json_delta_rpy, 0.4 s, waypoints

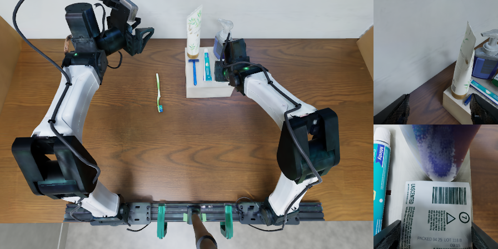R 512 -120 127, 63 2 -77, 4 -100 0, 53. L 533 155 314, 71 -65 -28, -68 -74 -1, 53. Camera 62 31 792, 32 0 -95, 0 -100 0

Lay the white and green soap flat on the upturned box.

{"right": {"position": {"x": -1.1, "y": -1.7, "z": -11.1}, "rotation": {"roll": -0.4, "pitch": 1.4, "yaw": 0.6}, "grip": 0.46}, "left": {"position": {"x": 0.3, "y": -0.3, "z": -0.8}, "rotation": {"roll": 0.0, "pitch": 0.4, "yaw": 0.2}, "grip": 0.59}}
